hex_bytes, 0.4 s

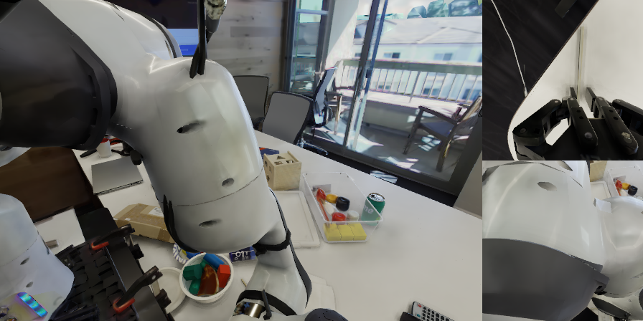R 97 643 142, -1 100 1, 16 -1 99, 22. Camera 655, -1 46 89, 100 2 0

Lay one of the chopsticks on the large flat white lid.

7FE80A7DE80680D801FFE
